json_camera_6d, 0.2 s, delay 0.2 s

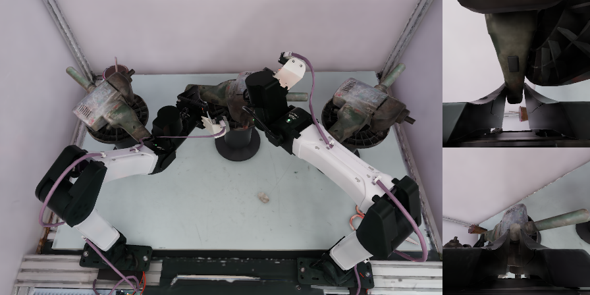R 102 -156 855, 11 -65 75, 87 43 24, 24. L -69 -156 955, 53 -70 48, 15 63 76, 39. Camera 967, -4 -52 -85
{"right": {"position": [0.102, -0.156, 0.855], "rotation": [0.478, -0.631, -0.611, 0.871, 0.429, 0.239], "gripper": 0.024}, "left": {"position": [-0.069, -0.156, 0.955], "rotation": [0.834, 0.334, -0.440, 0.149, 0.630, 0.762], "gripper": 0.039}}

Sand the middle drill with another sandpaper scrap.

{"right": {"position": [0.102, -0.165, 0.876], "rotation": [0.473, -0.664, -0.579, 0.873, 0.441, 0.207], "gripper": 0.000}, "left": {"position": [-0.069, -0.156, 0.955], "rotation": [0.833, 0.334, -0.440, 0.149, 0.630, 0.762], "gripper": 0.000}}
